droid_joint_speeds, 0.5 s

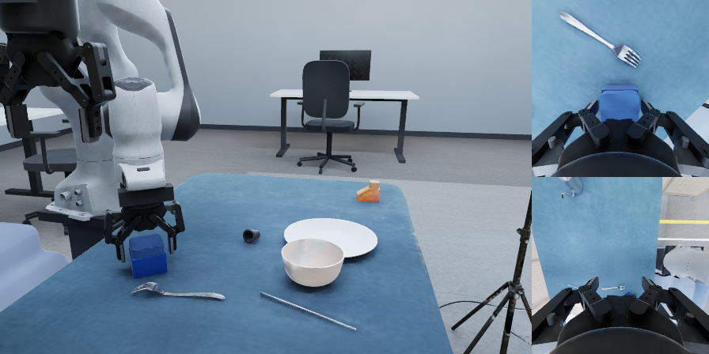R joints 1 -41 1 -153 0 112 44, 329 -243 318, -1 -2 -100, -100 -4 1, 85. L joints -12 8 -24 -163 20 170 -50, 261 19 31, 0 0 -100, -78 -63 0, 84. Camera 681 -619 402, -26 92 -28, 96 27 0

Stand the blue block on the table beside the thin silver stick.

[0.00, 0.00, 0.00, 0.00, 0.00, 0.00, 0.00, 0.00, 0.01, 0.00, -0.01, 0.00, -0.02, -0.01, 0.01, 0.63]
